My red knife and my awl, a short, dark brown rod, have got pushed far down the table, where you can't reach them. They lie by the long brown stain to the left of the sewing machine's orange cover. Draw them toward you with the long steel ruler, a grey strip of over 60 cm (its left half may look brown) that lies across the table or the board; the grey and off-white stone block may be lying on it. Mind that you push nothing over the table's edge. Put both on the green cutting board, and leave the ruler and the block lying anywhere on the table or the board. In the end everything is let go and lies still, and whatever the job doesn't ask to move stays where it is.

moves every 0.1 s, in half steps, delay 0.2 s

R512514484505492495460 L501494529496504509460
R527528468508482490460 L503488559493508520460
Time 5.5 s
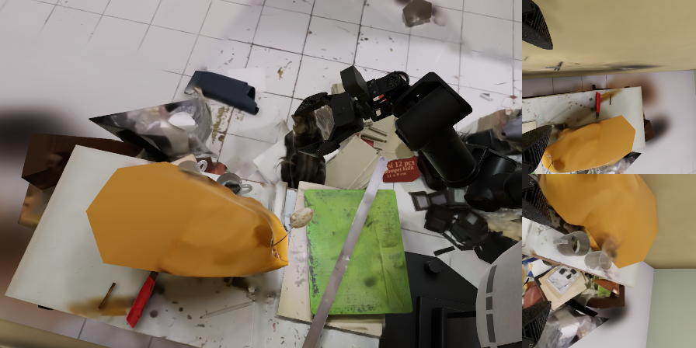C567 R515702357419558493491499600090e627697323 L489604219445582517532501595091e593553178

R534536462509480487463 L509486574492512523460
R534536462509480485480 L511488574492512523467
R533536460509478485493e544488540 L509488572492512523483e515498496
R532534463509480487500e542486541 L511490572491512521492e506502490
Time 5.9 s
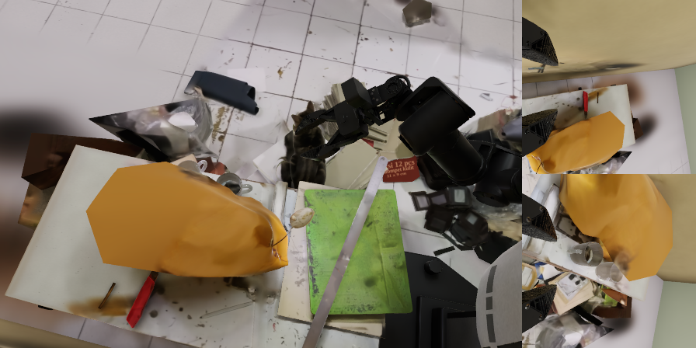C567 R521708350425564487479496598052e633697327 L489601231435574518537510592048e597551179

R534536464509480487500 L507490575495514520500
R535538460509478485500 L506492577493514522500
R534536462509480485500 L504492569492512523500
R534534462511480487500 L504494571492512523500e481504499
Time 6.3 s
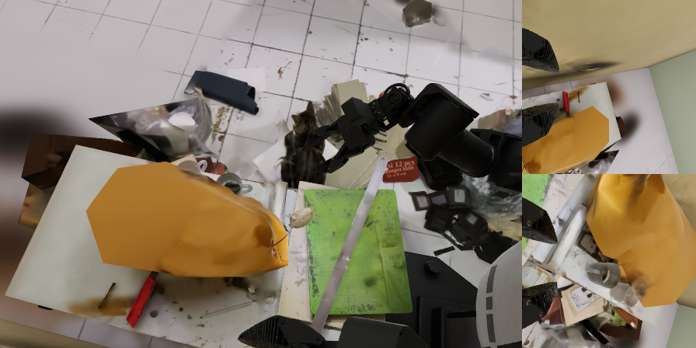C567 R528716342435573480463492592050e640694334 L490598247424562520542523588040e598551180

R534536458511478487500 L500494572492512523500e467506494
R533534460509478487500 L503500576496514518500
R533534460507478488500 L501498574495514520500
R535536460509478485500 L496498573492514523500e469504516
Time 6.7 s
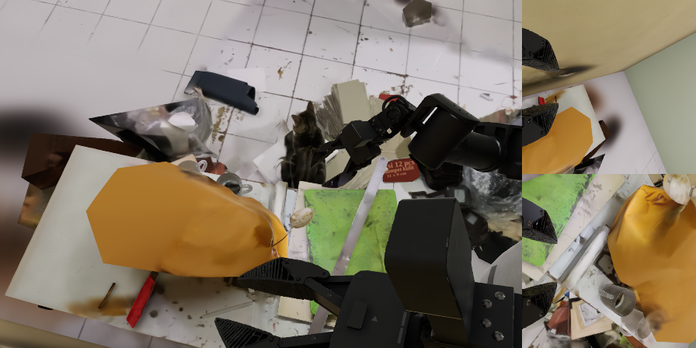C567 R534722335444579477450490586050e644691339 L490596259417551523544533584040e596551181

R534536462509480485500 L499502568493514520500e462506512
R532534463509480487500 L500504572494514518500
R535536460509478487500 L496500573493514522500
R533534460509480487500 L497504569493514520500e461508525
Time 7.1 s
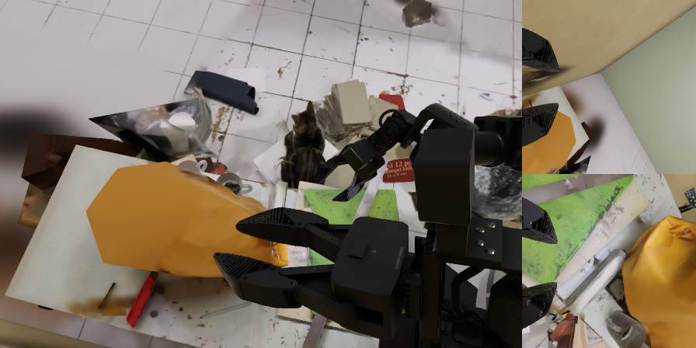C567 R541730327456586474436490576050e646688344 L488594275412536530545546577040e589552186

R533534460509480487500 L496506565492512519500e454512520
R534534458509478485500 L495502574495514520500
R534534462507480486500 L496500571495514520500
R532534465509480487500 L495502567495514520500
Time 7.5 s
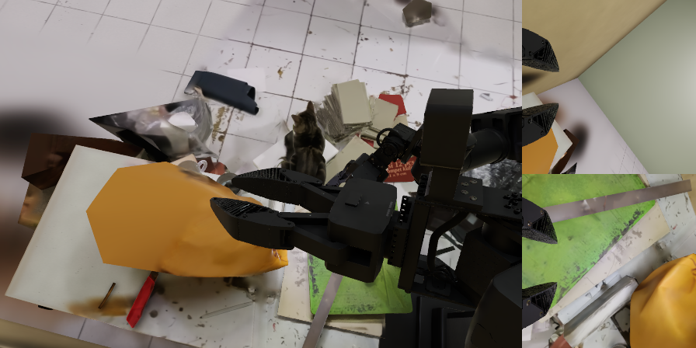C567 R547736320467591475426492567050e645686348 L487593287410525536544555571040e584553191

R532534465509480487500 L494498566495512520500e451520527
R529530468507482488500 L494502555494510516500e445526521
R519520478504488493500 L497504542498508509500
R516516481504488493500e491504496 L499502519
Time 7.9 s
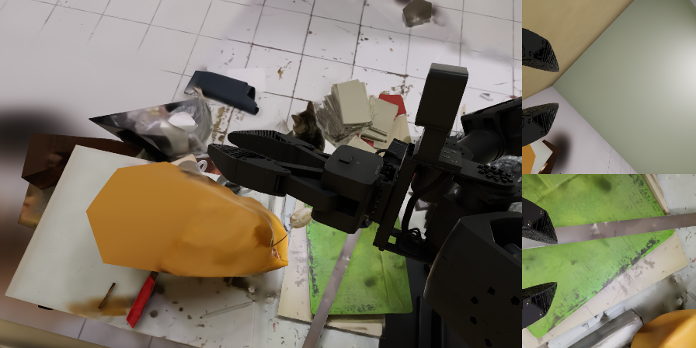C567 R554743313479595476417496555050e641685351 L485593300411513544541565564040e578556198

R516518483504488493500 L502502508
R513518480503490495500 Le470516487
R512514484503494495500 Le464520482
R512510489503494495500
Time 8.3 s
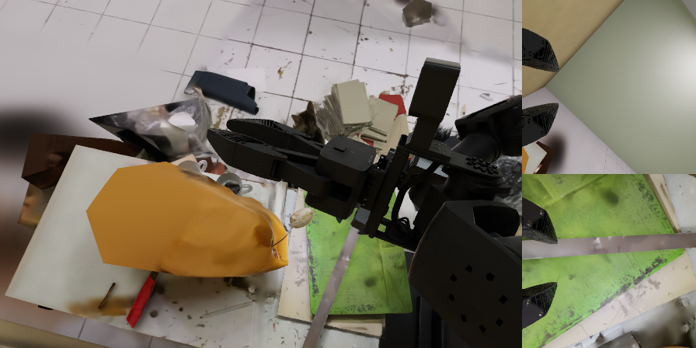C567 R557746310485596478413498549050e639685351 L485593302411512544540566564040e574558198

R508508492503494497500
R506508492503496497500
R508508492501496496500 Le470518487
R506508492501496498500 Le467520486
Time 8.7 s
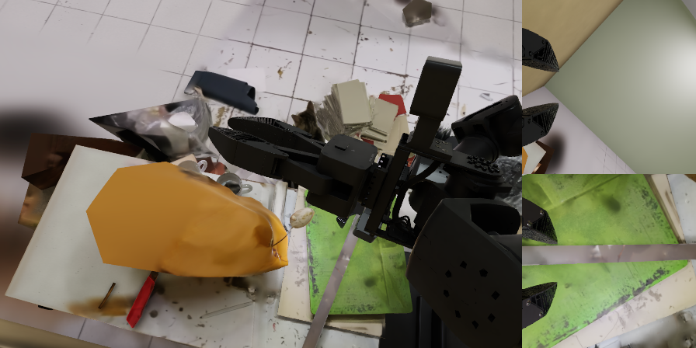C567 R558747308488597479411499546050e637685351 L486593302411512544540566564040e570560197

R507508494501496498500
R505504495e491496506
Re494496508
hold
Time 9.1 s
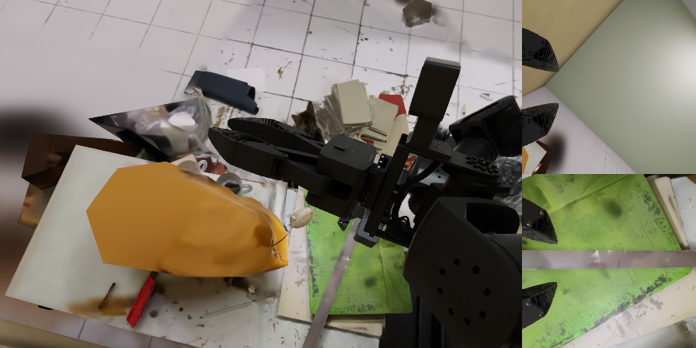C567 R560749306490597479410500544050e636685351 L485593302411512545541565564040e568561196

hold
hold
hold
hold
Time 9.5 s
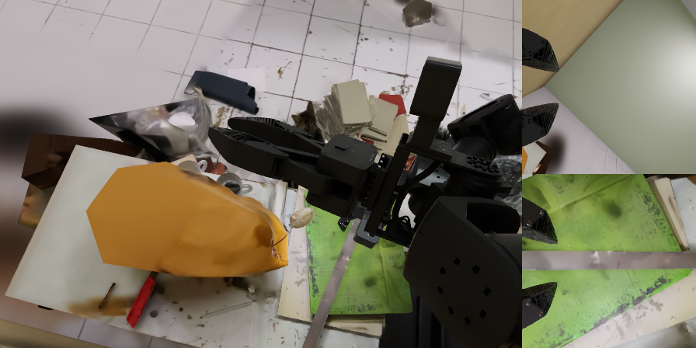C567 R559749306490597479410500544050e636685351 L485593302411512544541565564040e568561196

hold
R500522492500500500493
R500544484500498500493
R506544482499498498494
R504532491
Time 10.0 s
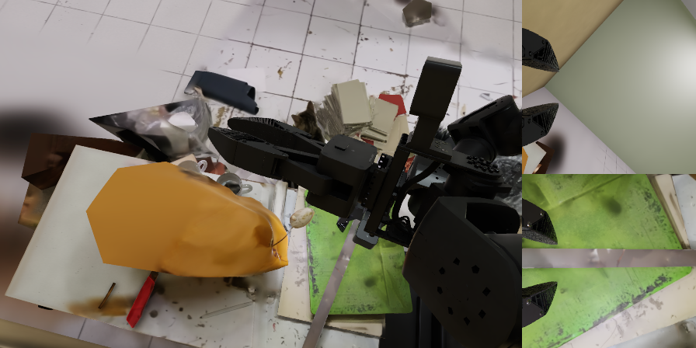C567 R559752305489597480410499544046e636686350 L485593302411512544540565564040e568562196

R501516496499500498460
R501506498499500498460
R499502498500500500467
R501502498500500500471
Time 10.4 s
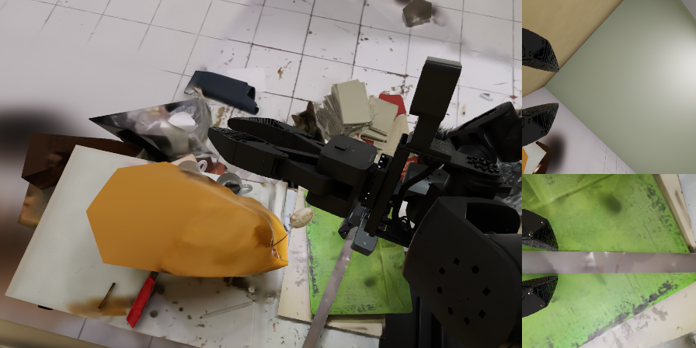C567 R559756304490597480410500543030e637687348 L485593302411512544540565564040e568562196

R501500498500500500471
R501500498500500500471
R502492499
R503482503
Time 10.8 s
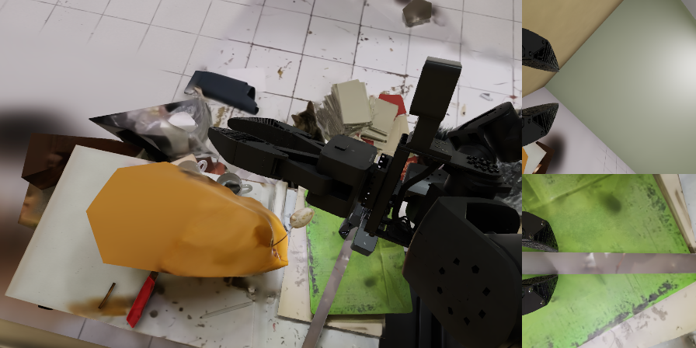C567 R559756304490597480410500543030e637687348 L485593302411512544540565564040e568562196

R502472508
R503468510
R508466508
R515464509
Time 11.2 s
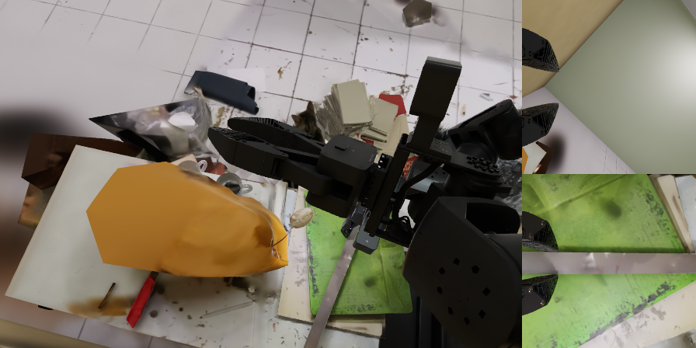C567 R561751305490597480410500544030e637685350 L485593302411512544540565564040e568562196

R510478506
R502494501
hold
hold
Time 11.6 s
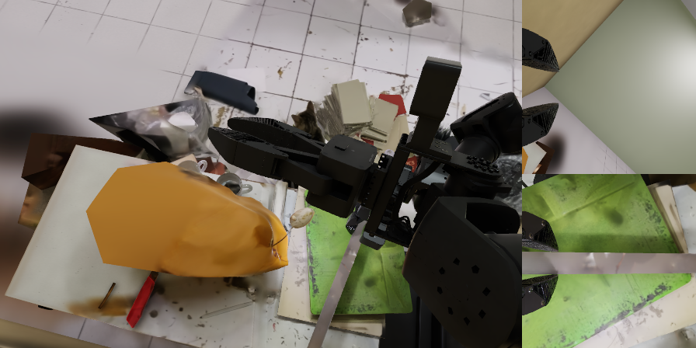C567 R562748306490597480410500543030e637683353 L485593302411512544540565564040e567562195

R505474517498500501490 L510522506494510508500
R507448533 L521546511486518518500
R500452533 L518554506487514512500
R498460538499500504490 L518552506488514511500e474520486
R501462551497498505490 L521546509488518516500e469524483
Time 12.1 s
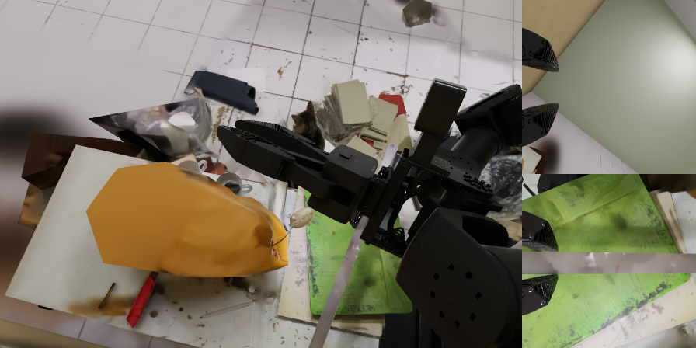C567 R563741310490597479410500543030e640680357 L488599304415507551540573556040e565563194

R499464558 L520556507488516511500
R496474563499498504490e533458531 L519550508488514511500
R494480570497494505490e539456529 L519548508489516513500
R493480583499496504490 L520550507487516514500
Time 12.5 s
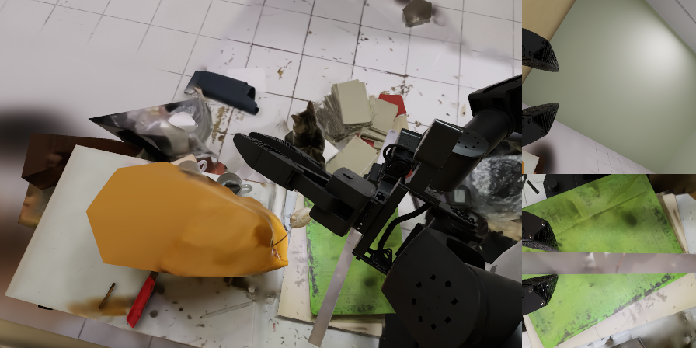C567 R563734321488596475408499540030e646673362 L493607307422501562536583544040e561567192

R496488555 L511538501491508506500
R496490555501498504490 L511534503492510508500e477522492
R496488563499492504490 L519540509489516513500e471528491
R493488583499496504490 L520552507488514511500
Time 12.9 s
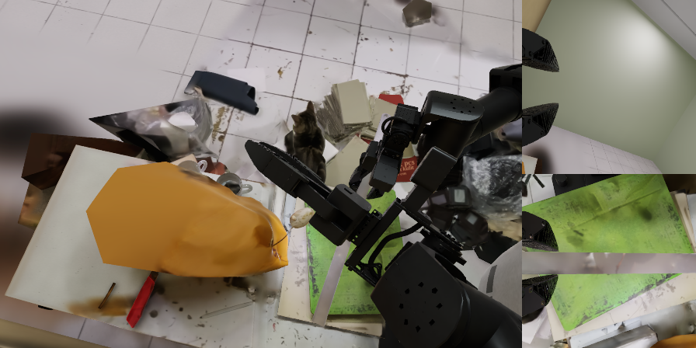C567 R562731332487595473407497536030e652668365 L496614308428498570531589534040e558570192

R494492557 L514536505492510508500
R496492557501500502490 L514538505492510508500
R498488563499494502490 L519542508489514513500
R494488578499496504490 L521552509487516514500e477524500
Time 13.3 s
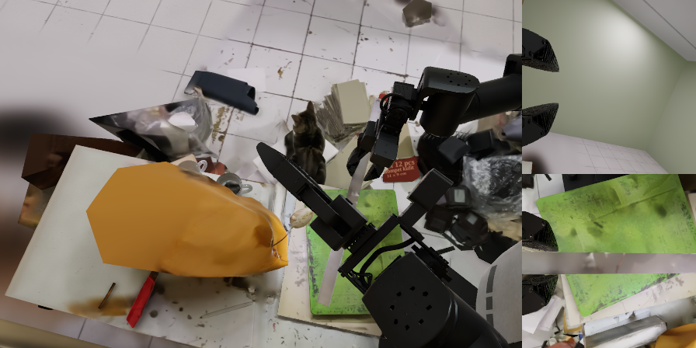C567 R562729344486595471406496532030e655665366 L499621310435496576526593526040e554574191

R496492555 L512538505491510506500e480524493
R496490555499498502490 L511538501491510506500
R496486563497494505490e496476518 L521536509491514513500
R492486581499496504490e493472520 L520552507487514512500
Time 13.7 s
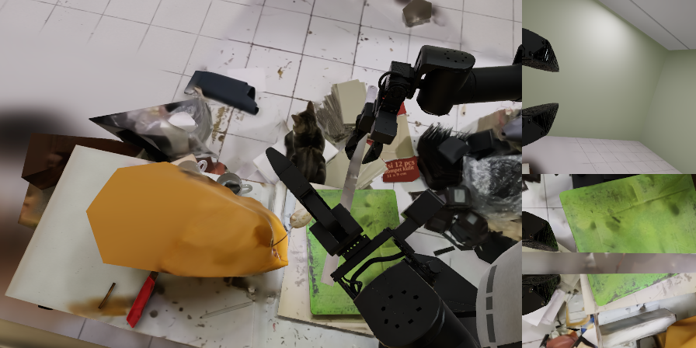C567 R561728354485594469405494529030e656663367 L502626311442496581520596519040e551577192

R496492555 L516538506490510509500e485520500
R495490553499498502490 L516536504492510508500e482524494
R493486562497494505490 L522542507490516511500
R492484581499496504490 L524552506487518512500
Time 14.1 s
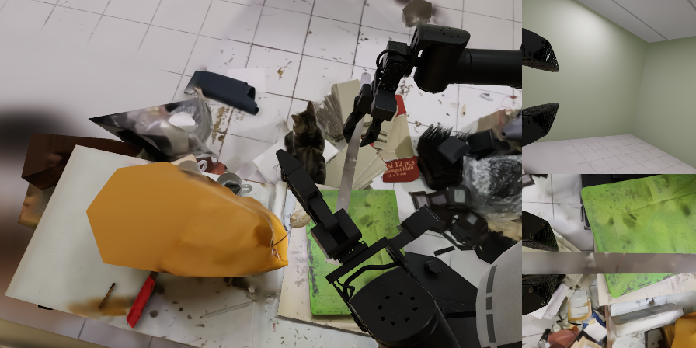C567 R560726365484593467404492526030e654659370 L506633313450496586512599511040e549579193

R493488553 L513538503491510506500
R493488553499498504490e480472520 L515538502491510506500e487518499
R493488562497492505490e473464524 L526542506488516511500e485522498
R496488580499494502490 L526552504488516511500
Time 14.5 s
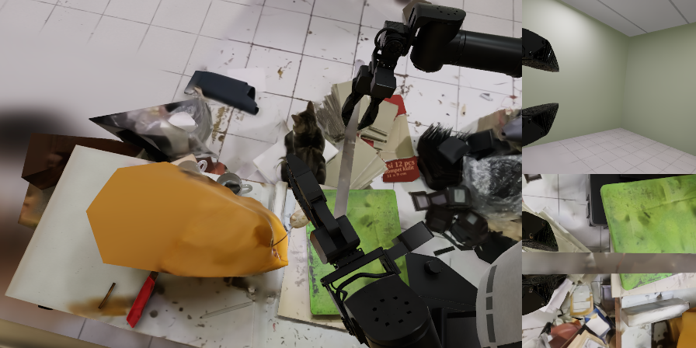C567 R559724377482592465403489522030e650656373 L510641314460499591505600503040e547582193

R495492551 L517536502492510508500
R493488552499498502490 L523540502489512507500
R493484560497494505490 L534546503488518509500e489520499
R491480577499496504490 L536556503487518512500e485526498
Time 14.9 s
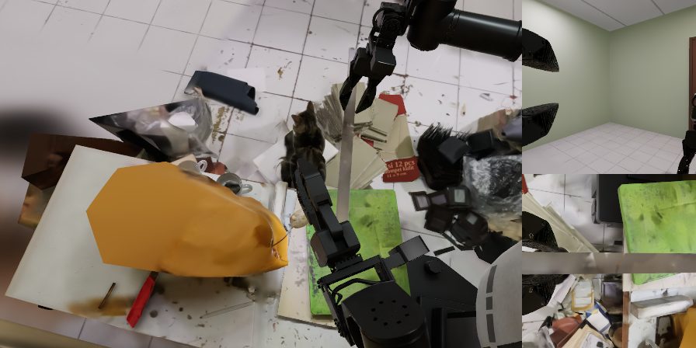C567 R558722389482591462402488518030e644651376 L515648315469502595497600497040e545585194

R493486545e464482512 L516534500493508506500
R490472534497500505490e473482509 L527536499491512504500
R495460536496496507490 L544548501487520507500
R491456544494500510490 L548558500486520508500e490520503
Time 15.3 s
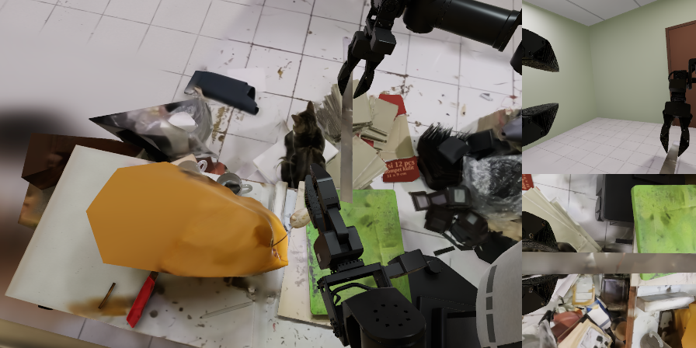C567 R558717400481590460402486515030e635649378 L523657316481508598489599490040e543589195

R489452520494502510490 L547558498485520506500e486526495
R490450501494502510490 L550554495488518503500
R497450497496500507490e520454513 L551550497488518503500
R501466498e516454512 L541540498490514501500
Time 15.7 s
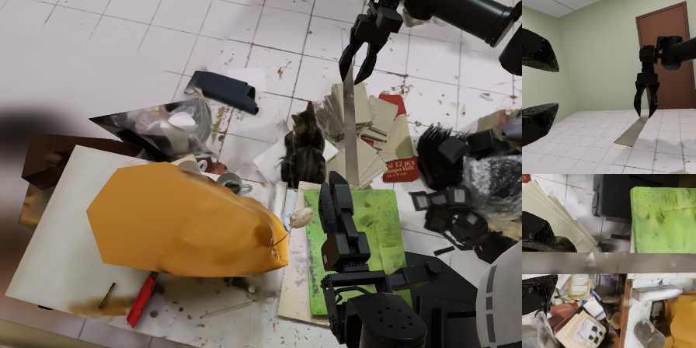C567 R556707403474586456404479516030e633646379 L533668316495516599482597483040e542591196

R509488502 L534534497492512502500e489524488
R503502497 L532532496492512502500e487530481
L526526497494508500500
L523518500494508502500
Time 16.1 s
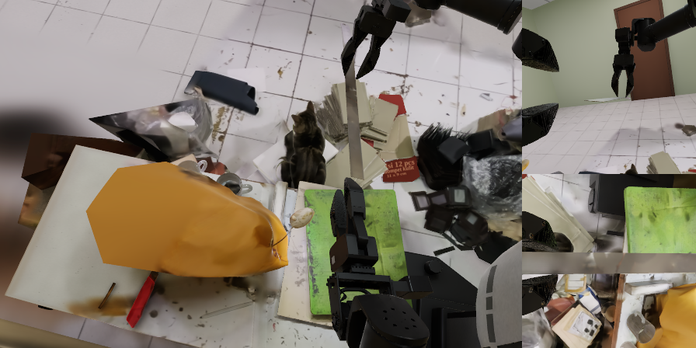C567 R557705403474586455403480516030e634641381 L540675315503522597479595479040e540594196

L520518499496508501500e494518491
Re499482504 L516518498496506501500e491524482
Re499480504 L510512499
R505500503 L511506501498504499500
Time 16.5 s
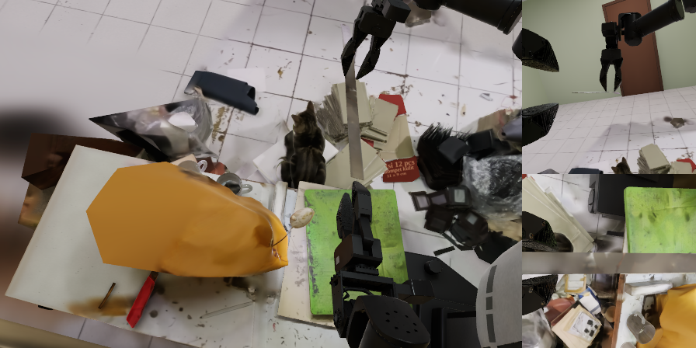C567 R556705403474586455404479516030e634641381 L544678315508525597476595478040e539597195

L512510499
L510510499496504501500e495516487
L512512499e494520483
L506504500
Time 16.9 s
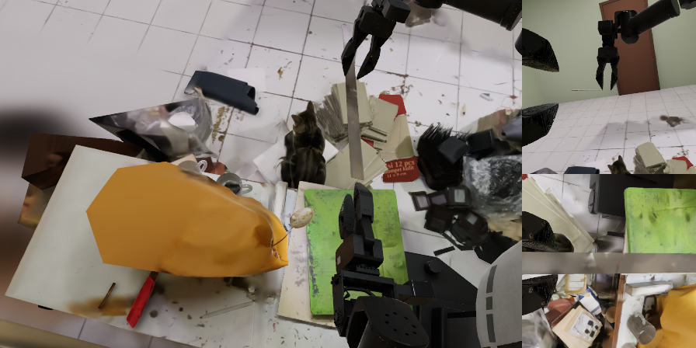C567 R556705403474586455404479516030e634639381 L546680315510527596475594476040e539599194

L504502499
hold
hold
hold
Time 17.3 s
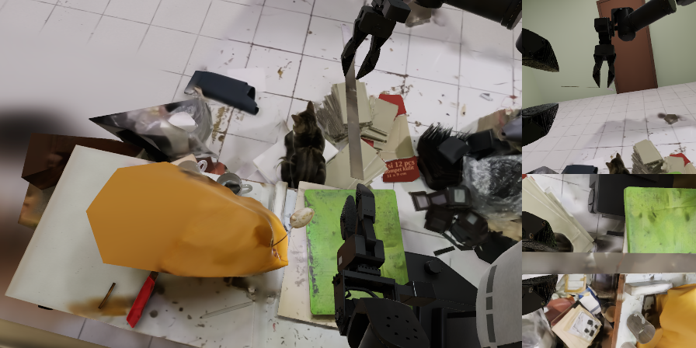C567 R556705403474586456404479516030e634639381 L546680315510526596476594477040e538601193

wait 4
L510508529
L516516554
L518512547
L513510540500502500478e490538517
L507510542500502500478e489544513
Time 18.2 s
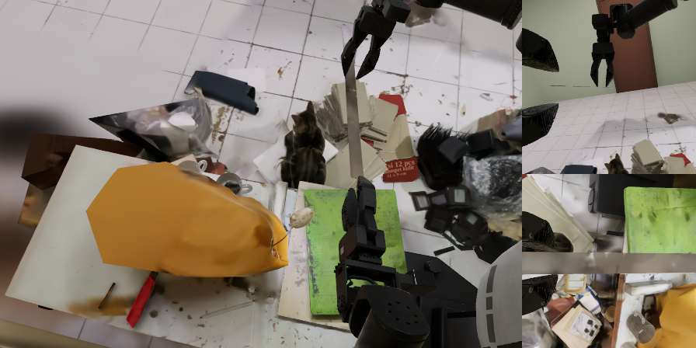C567 R556705403474586456404479516030e634639381 L549682322511527596476594476040e537604197

L509506541504500499483
L508506529502500499493
L508506523
L502504522e494534500
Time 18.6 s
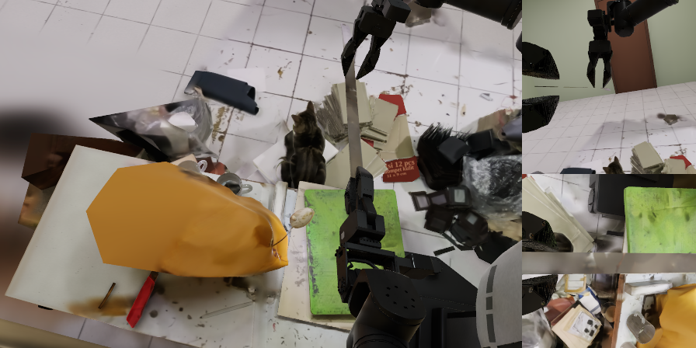C567 R556705403474586456404479516030e634639381 L550684328511527596476594477019e536611201

L504504522e492540494
L500502516
L500500515
L504502514
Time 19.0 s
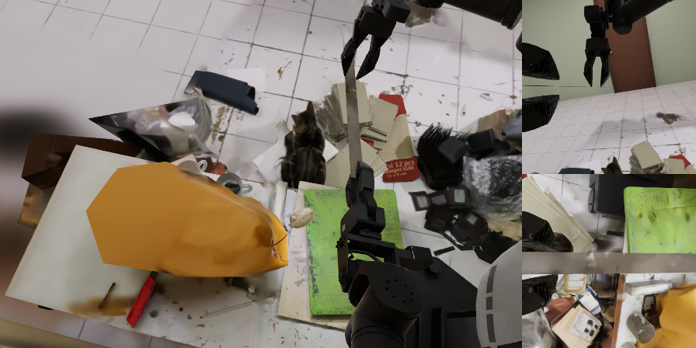C567 R556705403474586456404479516030e634639381 L550685332511527596476594476019e535616202

L504502515e497530497
L504504514e496536493
L498500509501498498482
L499498504502500499482
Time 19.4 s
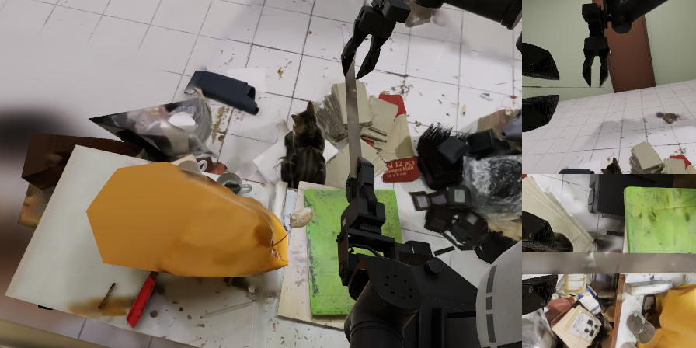C567 R556705403474586456404479516030e634639381 L551686335511527596475594476015e535619202

L499498502502500499488
hold
hold
hold
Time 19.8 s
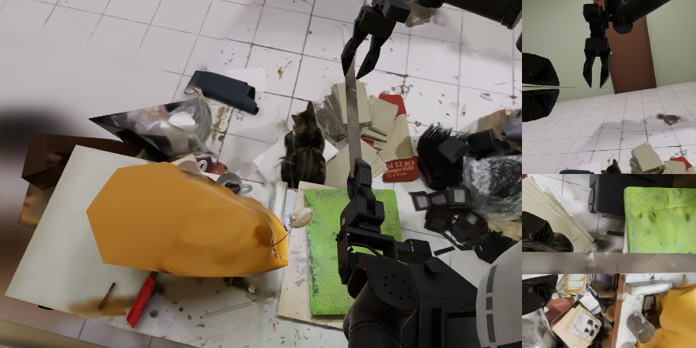C567 R556705403474586455404479516031e634639381 L551686335511526596476594477002e534620201

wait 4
R500500500498500501521
R500500500498500501521
R498502501500502500518
R501502502500502500507
hold
hold
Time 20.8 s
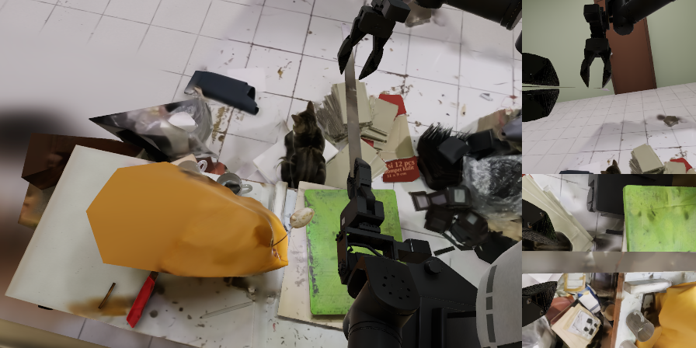C567 R556705403474585455404479517049e634639381 L551686335511526596476594477002e534620201

hold
hold
R508472506
R515442511499498498500
R518438514
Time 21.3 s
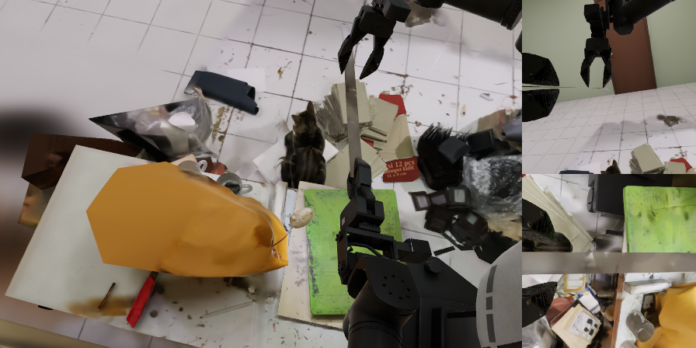C567 R557703403473585454404479518049e635636381 L551686335511526596476594477002e534621201

R519442485501494487500e506418507 L458474507497486497499e499506482
R526440458502488475500 L417448515496474493499e498498478
R522464472502490483500 L409436518500472492499
R508494490501496496500e492464500 L430448516500478494499
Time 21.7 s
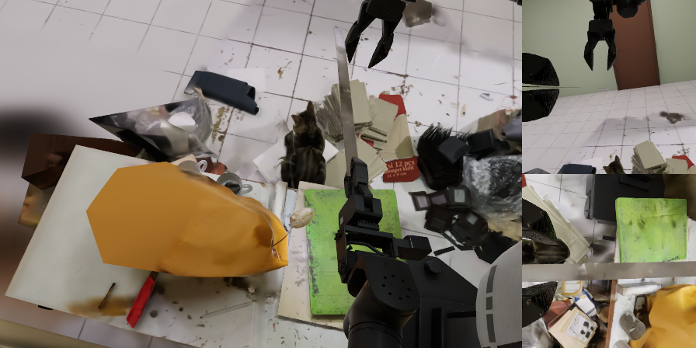C567 R561689401483587454402487513049e636626382 L543682336503529596481594472002e534620200

R506506498e491476498 L440456514500482494499
R507502502 L456468507499488498499
L452468506499486498499
L442464509498482494499
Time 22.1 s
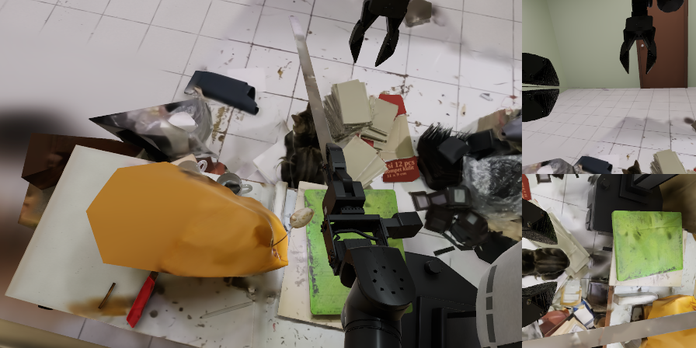C567 R562688399485587454401489511049e636618382 L530673339491530595490595469002e534618199

L433454513498480494499
L457466509499486498499
L459466502499486498499
Re489486499 L450466497499482496499
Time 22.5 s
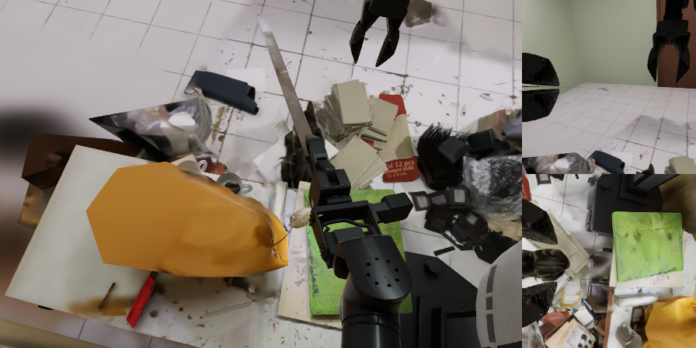C567 R562688399485587454401490511049e635617382 L519667340480532593497594467002e535616199

Re487484499 L437452496499478498499e501492498
R503502503 L460468496499486498499
L463468487501484498499
L452470473499478498499
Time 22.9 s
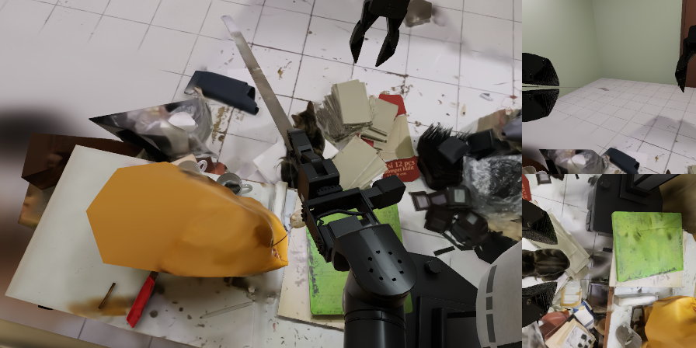C567 R562688399486588454401490511049e635616382 L510660340471533590502594466002e535614199

L444458469500476500499
L468468480500486500499
Re489488499 L469470477500486500499
Re489486499 L456468468498478501499
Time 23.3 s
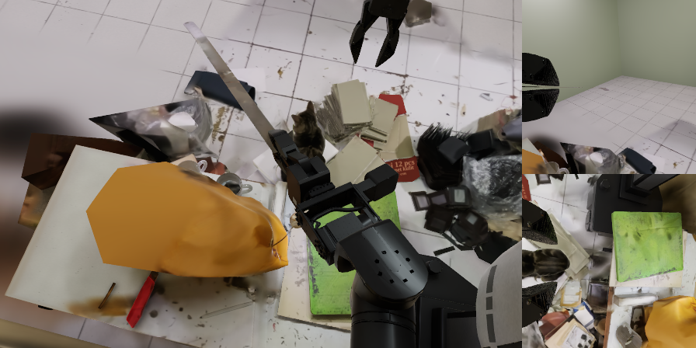C567 R562688399485587454401490511049e635616382 L501655335459534584509594466002e535612198

R502502501 L445458463498474501499
L469468477500484500499
L471470477500486500499
L458470466498480501499
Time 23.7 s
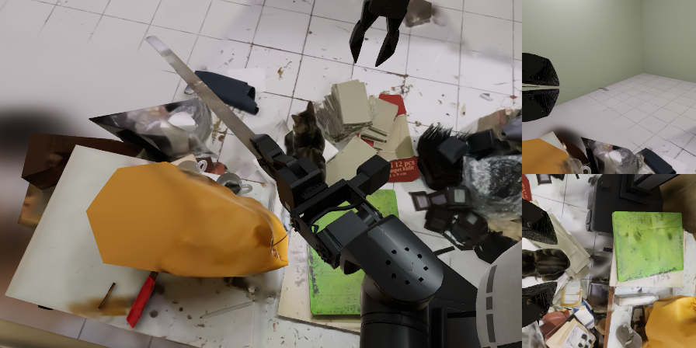C567 R562688399485588454401489511049e634615382 L492649328447535577514593467002e536608197

L446458458498474501499
L467470476500484500499
L476476471498486501499
Re489490499 L468482450494478500499
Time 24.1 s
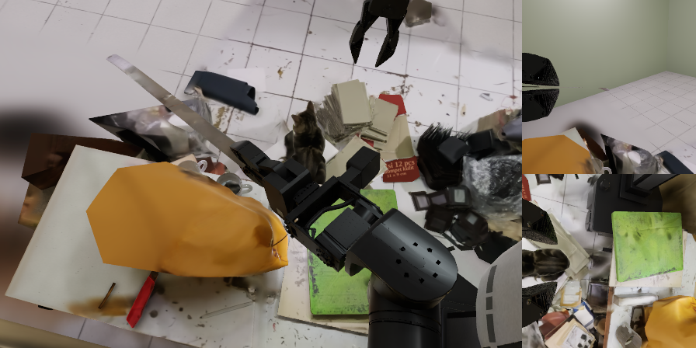C567 R562688399485587454401490511049e634614382 L484643321437537568520593468002e537605197

Re489490499 L460474442494474500499
R505504503 L480482470498486501499
R502504499 L486490464496488501499e508476498
L483498442491482498499e511468493
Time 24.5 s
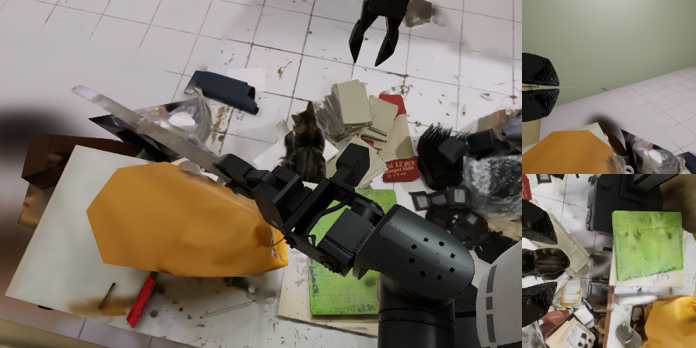C567 R562688399486588454401490511049e633613382 L478640312428540557525591468002e538601197

L475494430489480499499
L483494453494486500499
L484498448494486500499
L484502438491482498499
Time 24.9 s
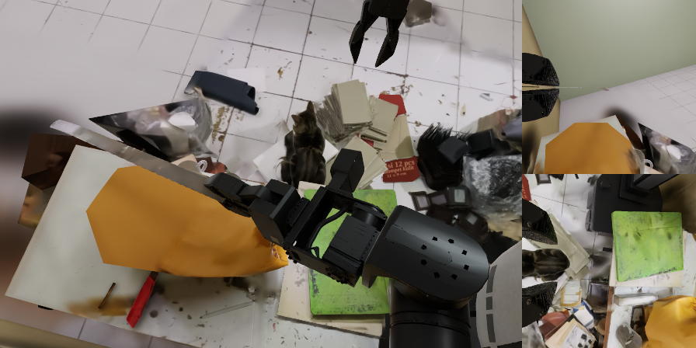C567 R562688399485587454401490511049e633613382 L474640301423544545531589466002e539597196

L476500426489478499499
L485500450491486498499e512472497
L485498450493486498499e514470498
Re491492498 L479494437492482500499
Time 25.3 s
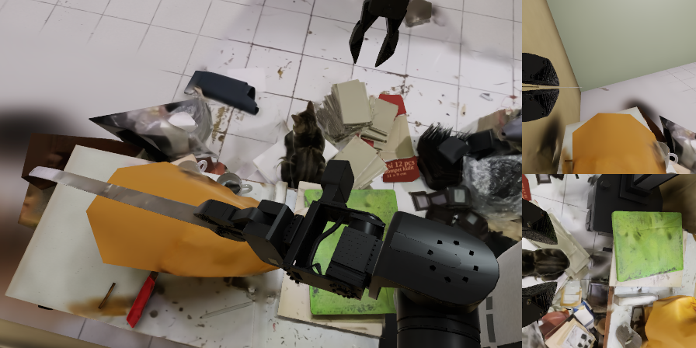C567 R561688399485587454401489511049e633613382 L472641289419549533538586465002e541594195

Re491492498 L477496427490478501499
R505502503 L484500448491486498499
L495492450494484491499e520464499
L502482435494478485499
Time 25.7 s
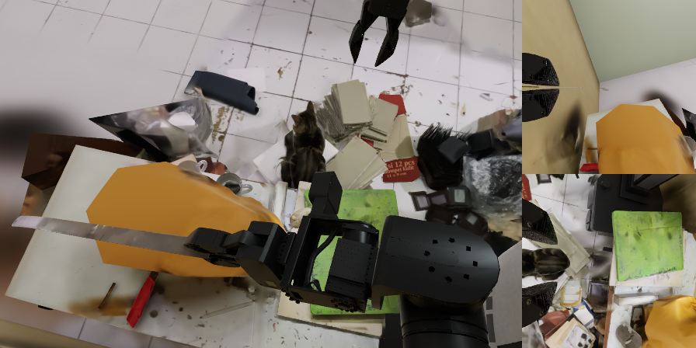C567 R562688399486588454401490511049e632612382 L468641277417552520543583465002e543589195

L500472444496482491499
L519464462502486483499
L541462468505486472499
L525456485506492484499e540448494
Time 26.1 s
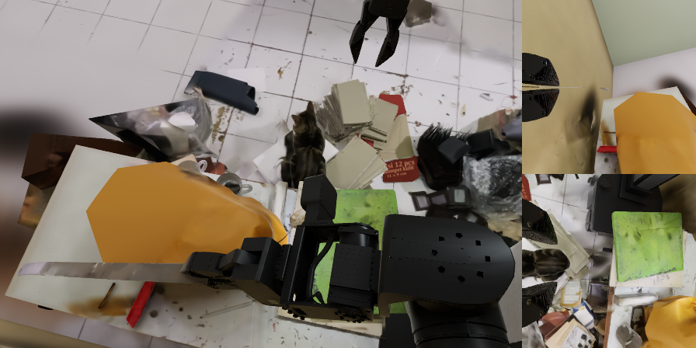C567 R562688399485587454401489511049e632612382 L473639265425566507561573470002e549580194

L523460494507494486499e541452498
L527470487504492482499
L526468489504494484499
L517480494504496491499
